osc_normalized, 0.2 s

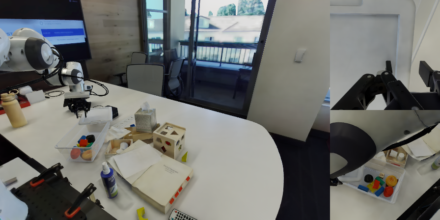R 566 443 145, -15 -7 -99, -74 67 6, 46. Camera 8 -525 666, 77 45 -45, 50 -87 -1

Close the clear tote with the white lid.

[0.000, 0.000, 0.000, 0.000, 0.000, 0.000, -0.04]
